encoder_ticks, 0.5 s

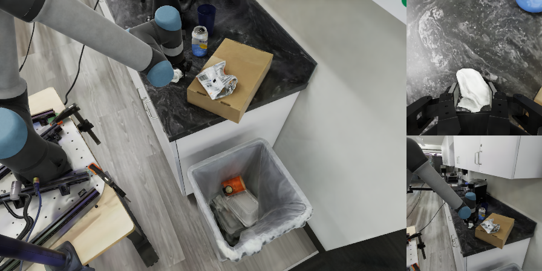R joints -190 -63 116 -147 -81 -64, 568 79 29, 9 14 -99, 82 -57 0, 41. Camera 207 -575 781, 31 41 -86, 80 -60 0
-109,1330,3365,378,1125,1318,41

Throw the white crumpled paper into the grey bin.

-126,1184,3362,530,1127,1301,1
